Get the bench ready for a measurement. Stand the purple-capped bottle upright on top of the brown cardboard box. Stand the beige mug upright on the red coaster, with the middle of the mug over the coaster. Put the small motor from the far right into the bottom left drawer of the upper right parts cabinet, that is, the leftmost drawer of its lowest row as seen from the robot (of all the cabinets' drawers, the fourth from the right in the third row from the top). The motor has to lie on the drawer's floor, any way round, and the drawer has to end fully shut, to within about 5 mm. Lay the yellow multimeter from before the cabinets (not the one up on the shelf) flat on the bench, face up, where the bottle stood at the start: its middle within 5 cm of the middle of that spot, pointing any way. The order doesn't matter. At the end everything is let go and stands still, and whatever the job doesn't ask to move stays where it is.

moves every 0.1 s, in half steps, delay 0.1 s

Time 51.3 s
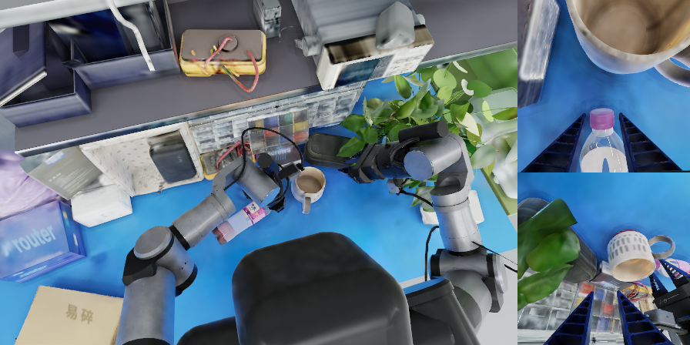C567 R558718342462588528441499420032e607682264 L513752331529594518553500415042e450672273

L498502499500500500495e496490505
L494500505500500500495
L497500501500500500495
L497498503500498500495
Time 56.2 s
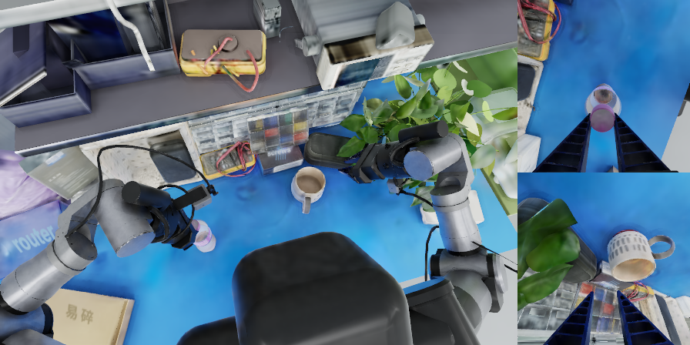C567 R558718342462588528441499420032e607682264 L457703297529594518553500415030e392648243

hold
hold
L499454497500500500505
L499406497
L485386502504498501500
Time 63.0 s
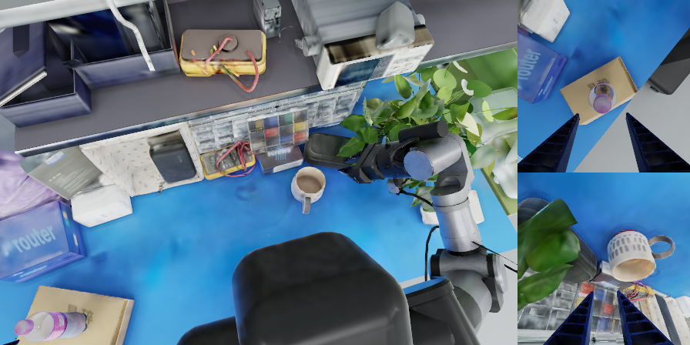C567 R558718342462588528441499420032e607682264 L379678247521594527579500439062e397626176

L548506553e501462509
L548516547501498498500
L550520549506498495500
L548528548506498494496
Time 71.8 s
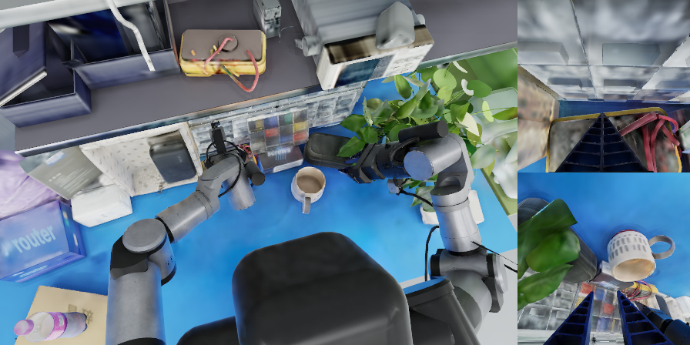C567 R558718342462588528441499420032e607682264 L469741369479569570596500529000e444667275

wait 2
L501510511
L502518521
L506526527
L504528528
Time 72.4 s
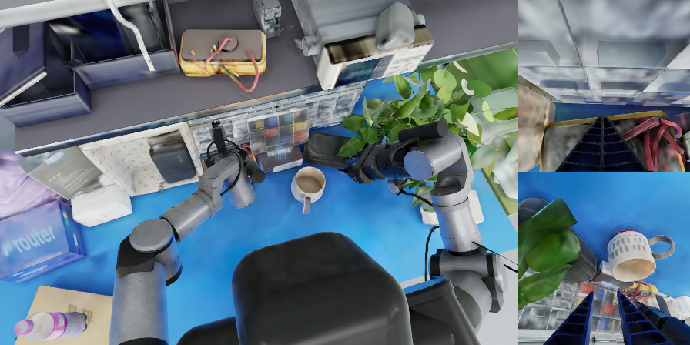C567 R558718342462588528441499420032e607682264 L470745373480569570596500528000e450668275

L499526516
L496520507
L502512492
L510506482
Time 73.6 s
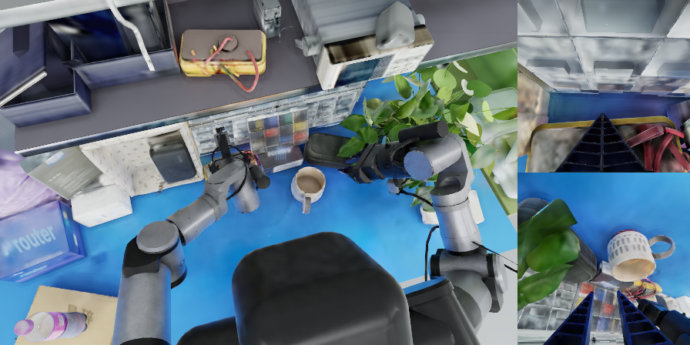C567 R558718342462588528441499420032e607682264 L472747367479570568596501529000e448670275

L516512467495502496500
L516514467495502496500
L516514467494502498500
L516514467494500498500
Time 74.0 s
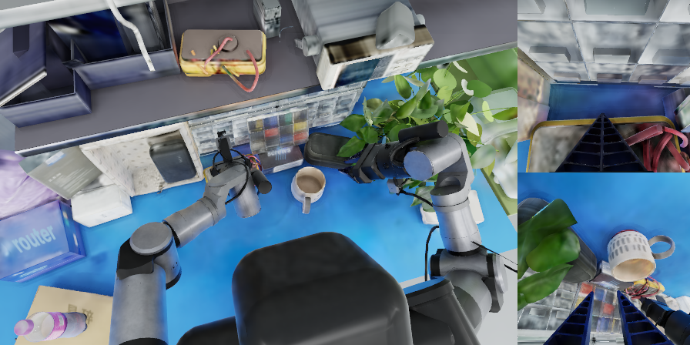C567 R558718342462588528441499420032e607682264 L473747363479571568596500529000e445670274

L517514466492500498500
L517516466492502498500
L514502475494502498500
L510490482
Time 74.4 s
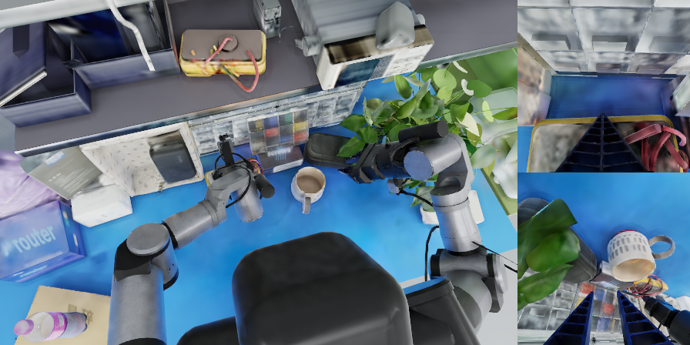C567 R558718342462588528441499420032e607682264 L475747360480572566596500529000e442669274

L509470486489514496514
L509452492480526496506e454450513
L509458499485532500508e457456510
L511472499493536502500
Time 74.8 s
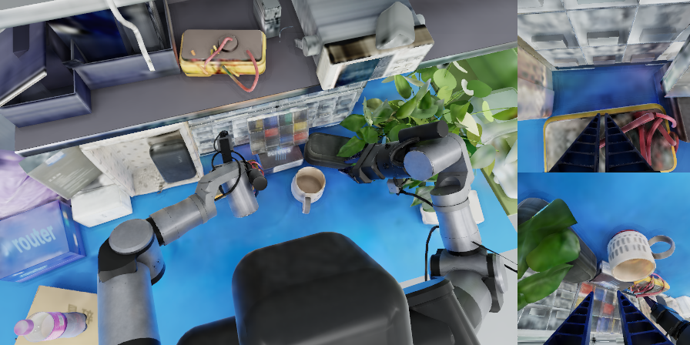C567 R558718342462588528441499420032e607682264 L476740357490579560599502514007e436664275

L507492490494536505515
L504494493496536507511
L507498492496536507517
L504498493498536508511
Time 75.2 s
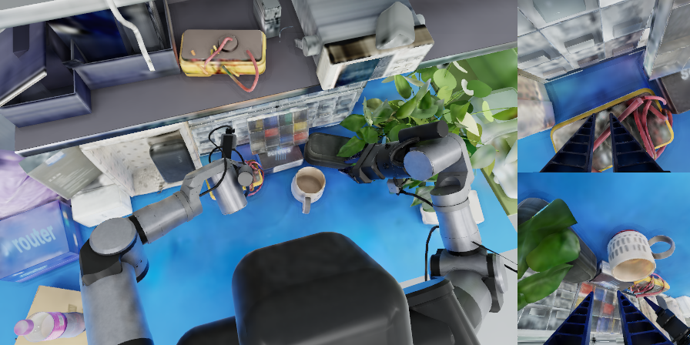C567 R558718342462588528441499420032e607682264 L477739355502582558599507488025e430660275

L505500491498536508517
L505500491498536508511
L503500490498536508517
L503500490498536508511
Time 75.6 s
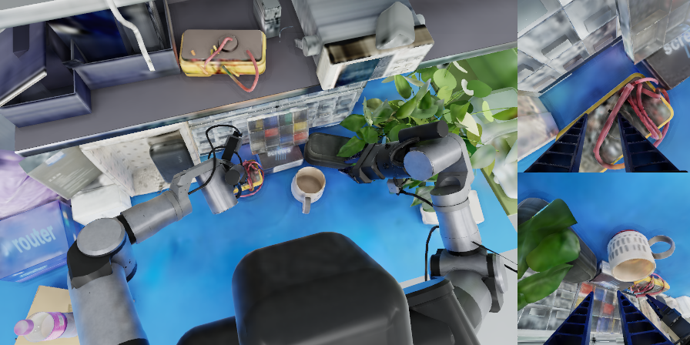C567 R558718342462588528441499420032e607682264 L478740353512583554592512462045e426657274

L505500491498536508517e487496496
L504500493498536506512e489498495
L502502492496534505517
L498500493496534507511
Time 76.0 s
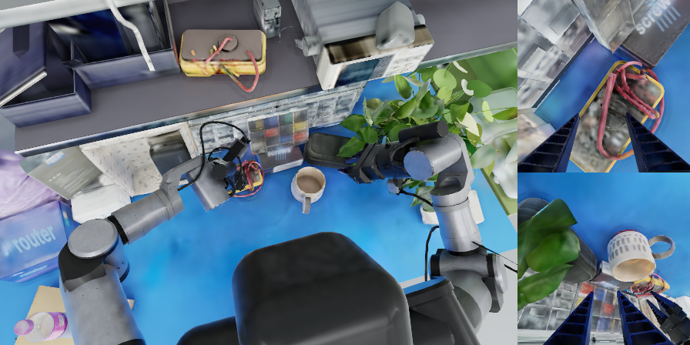C567 R558718342462588528441499420032e607682264 L479741349523586546575515435069e424655273

L499500496498536508517
L499500497500536508512
L500502494498534508517
L500500494498534508511
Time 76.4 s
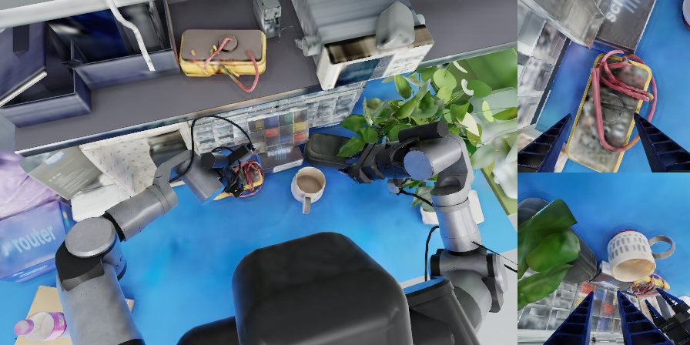C567 R558718342462588528441499420032e607682264 L479741348528588538556517419087e424654274

L502500494498534508517
L504500495498534506511
L504498499499520504507
L501498503
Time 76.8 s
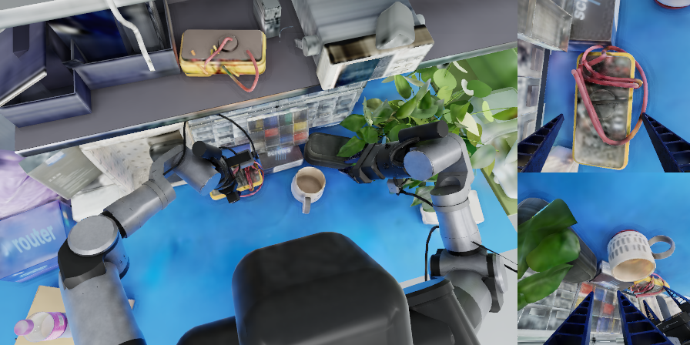C567 R558718342462588528441499420032e607682264 L479742346531590530537517409103e425654275

L504496501
L503496503
L503498503
hold
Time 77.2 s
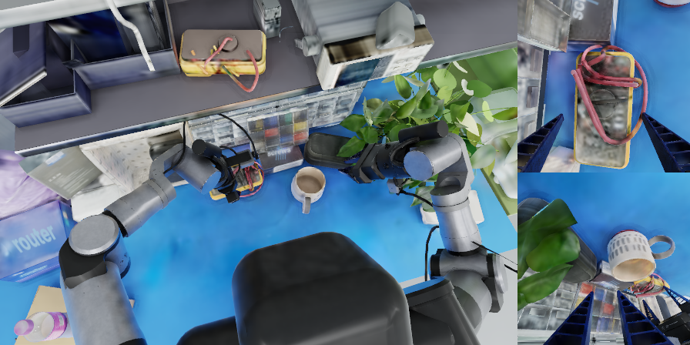C567 R558718342462588528441499420032e607682264 L479741346531590530537518409103e426654275

hold
hold
L503524503500504500500
L504550508500508500500
L503560505498506499500
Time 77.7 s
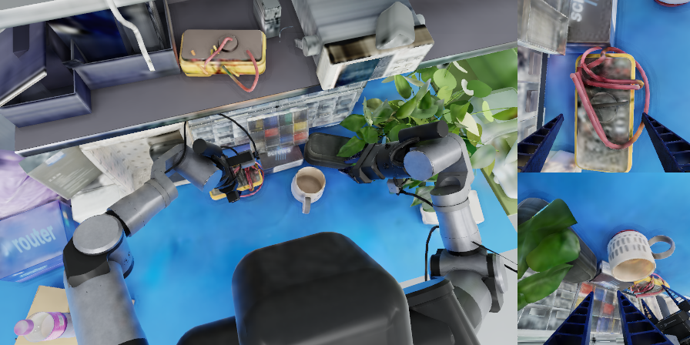C567 R558718342462588528441499420032e607682264 L480746347532590529533518407103e428656275

L500552506498506499500
L499528504501502498462
L497510503501498498462
L496500501500500500475
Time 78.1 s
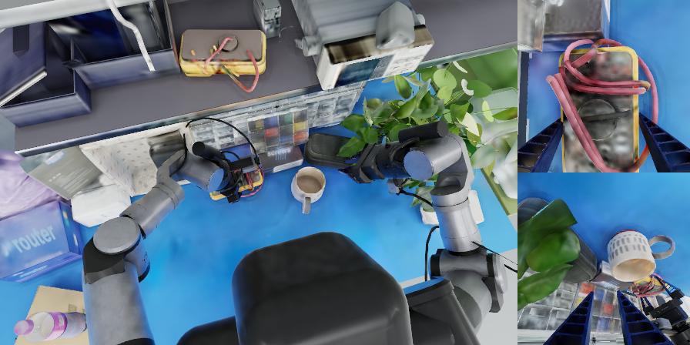C567 R558718342462588528441499420032e607682264 L481752348534590528531517406086e432661275

L498502499499500502480
L498502499499500502480
L498502499500500500480
L496492492
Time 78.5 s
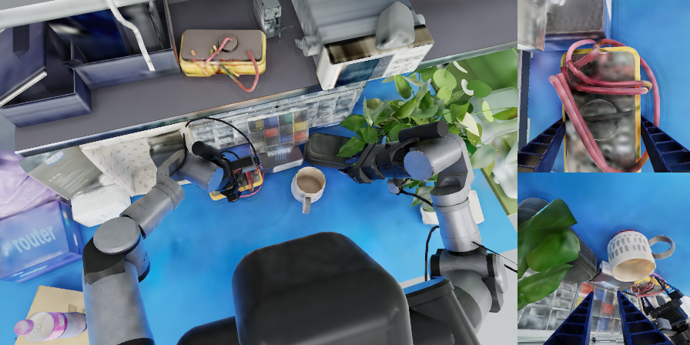C567 R558718342462588528441499420032e607682264 L480752347534590528531517406086e430660275

L495482484
L491460474
L494446467
L498462480
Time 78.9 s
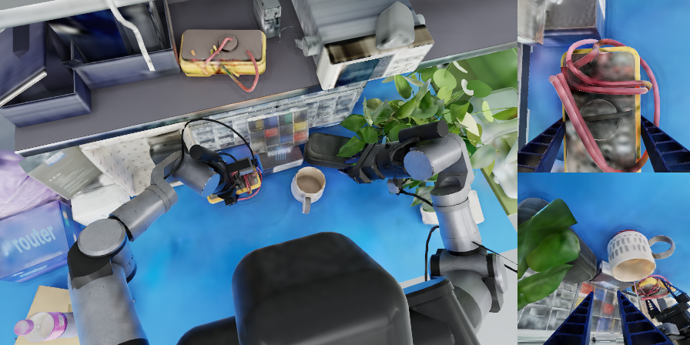C567 R558718342462588528441499420032e607682264 L478746343533590528532517407086e426658274

L504486493
L502496501
L501496503
L501496504
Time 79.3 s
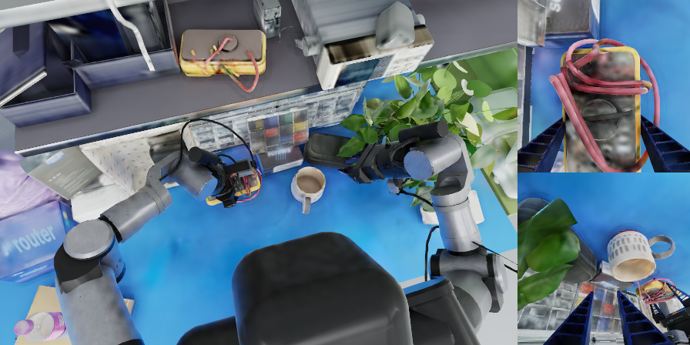C567 R558718342462588528441499420032e607682264 L479745341534590527531517406086e422655272

L501494504
L501496504
L501496503
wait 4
L489498474
L479500447
L475506427
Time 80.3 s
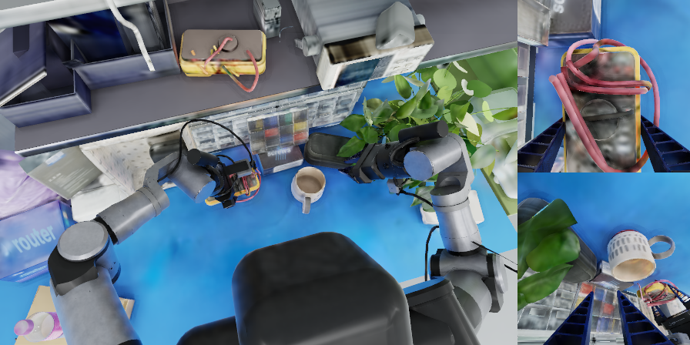C567 R558718342462588528441499420032e607682264 L475744336533590529532518407086e416653269

L478506424
L479504426
L477506426
L479504426
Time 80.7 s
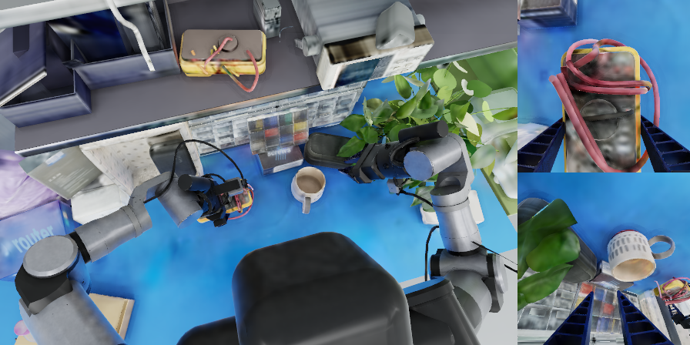C567 R558718342462588528441499420032e607682264 L470743322533590529531518407086e406651261

L477504426
L479504426e459504451
L480506429e463506451
L489504455
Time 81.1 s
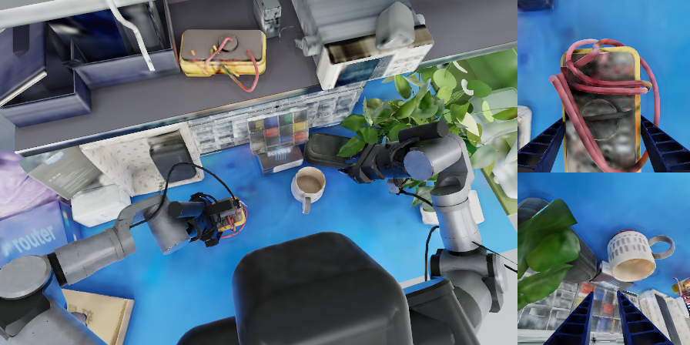C567 R558718342462588528441499420032e607682264 L465744309533590528531518407086e399650254

L492512466
L491518470
L490524465
L494520471
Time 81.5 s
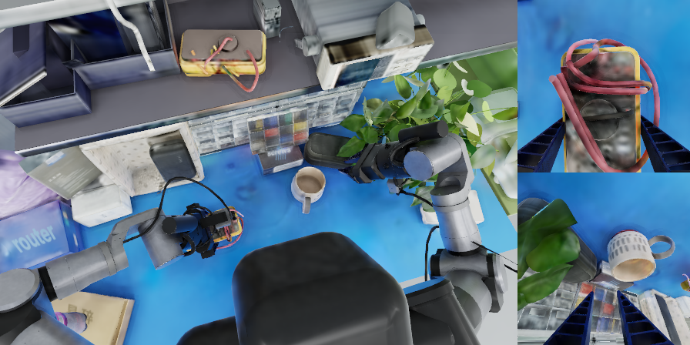C567 R558718342462588528441499420032e607682264 L463746305533590528531518407086e397651250

L496520480
L498520487
L497520489
L501518490
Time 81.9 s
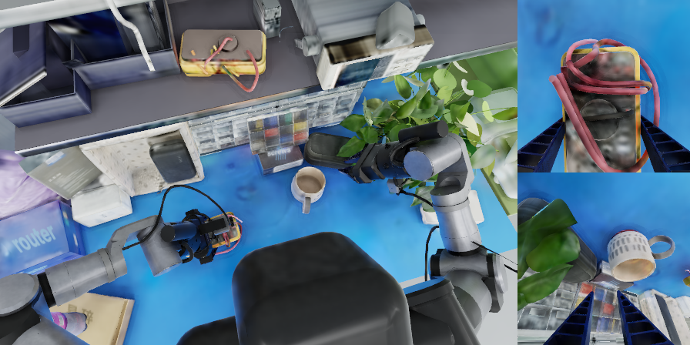C567 R558718342462588528441499420032e607682264 L462750303533590528531518407086e396653248

L501518490
L501518490
L499516491
L500510492
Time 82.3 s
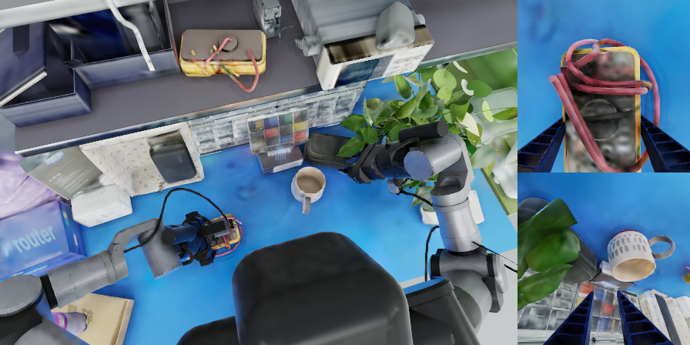C567 R558718342462588528441499420032e607682264 L462752302533590528531518407086e396654248

L502506494
L504504495
L504504495
L502504494
L501504496
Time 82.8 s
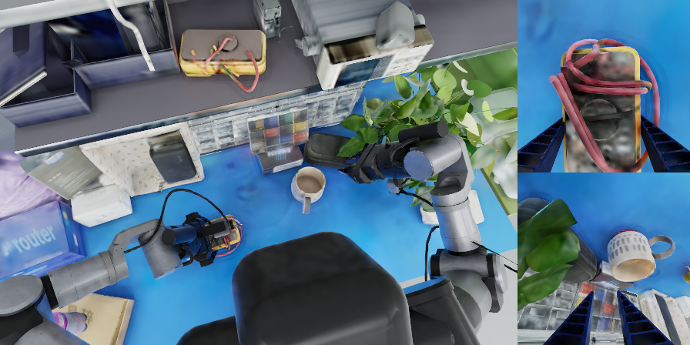C567 R558718342462588528441499420032e607682264 L462752301534590528531517407086e396654248

hold
hold
hold
L501502498500500500518
L501502498500500500518
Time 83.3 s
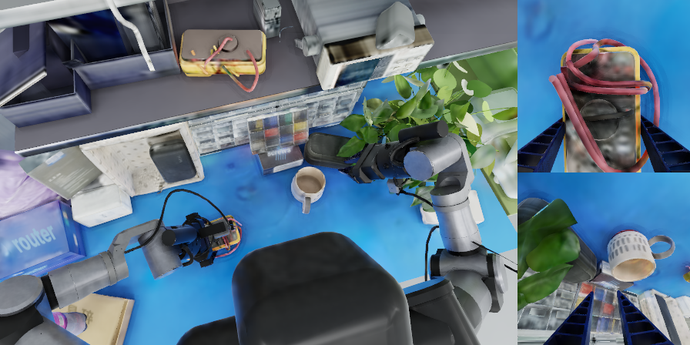C567 R558718342462588528441499420032e607682264 L462752301534590528531518407095e396654248

L501502498500500500515
hold
hold
hold
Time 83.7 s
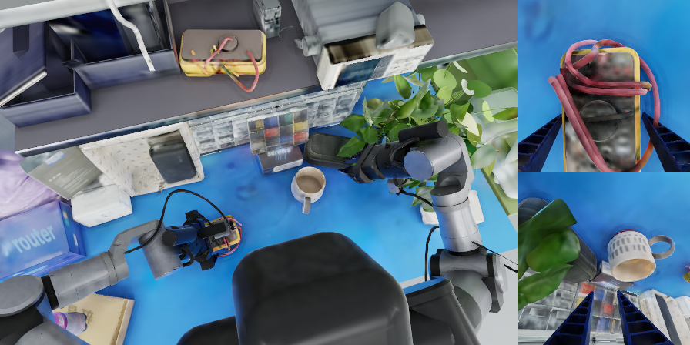C567 R558718342462588528441499420032e607682264 L462751301534590528531517406103e395651247

hold
L495458494
L493416489
L494392498
L500394500
L501436504
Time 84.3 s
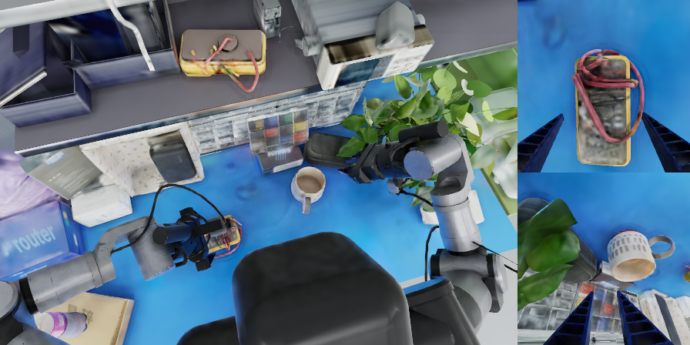C567 R558718342462588528441499420032e607682264 L462734299534590527531516407103e393644245

L500478506
hold
hold
hold
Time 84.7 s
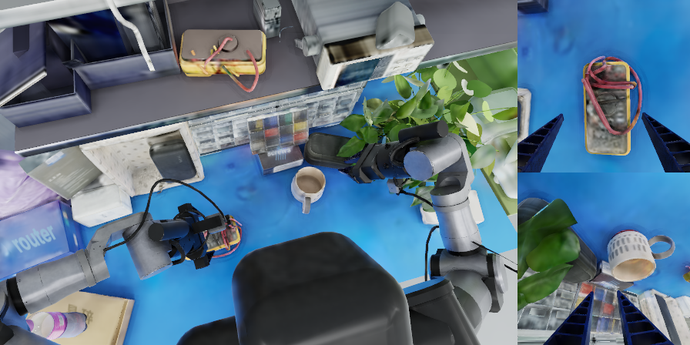C567 R558718342462588528441499420032e607682264 L462732300534590528531517406103e392641245

hold
hold
hold
hold
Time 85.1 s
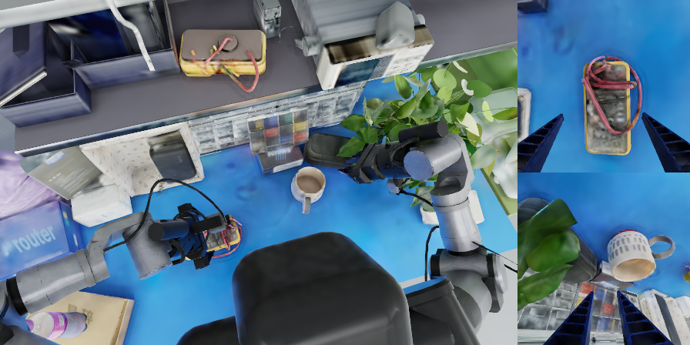C567 R558718342462588528441499420032e607682264 L462731300534590528531517406103e392641245

hold
hold
hold
hold
